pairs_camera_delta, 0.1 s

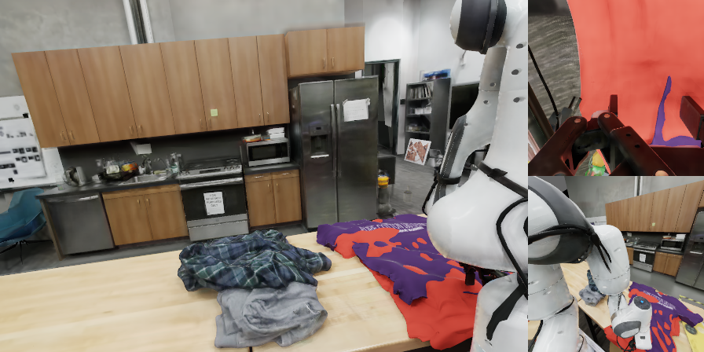R 575 308 686, 11 96 25, 7 -26 96, 60. Camera 581, -11 -96 -26

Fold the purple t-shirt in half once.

position x=+1 y=+0 z=+4 rotation rx=+0.4 ry=+0.1 rz=-0.1 grip=-1
